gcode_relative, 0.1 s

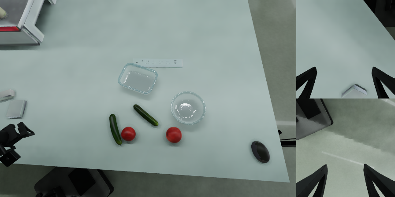R 384 -255 125, -1 0 -100, 92 -38 -1, 57. L 336 173 140, -1 0 -100, -100 2 1, 89. Base. Camera 748 -234 758, 17 28 -94, 75 -66 -6

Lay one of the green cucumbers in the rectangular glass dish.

T1 G91 G1 X0.0 Y0.0 Z0.0 A0.0 B0.0 C0.0 S56.6
M100 (base) 4.6 -1.7 0.4
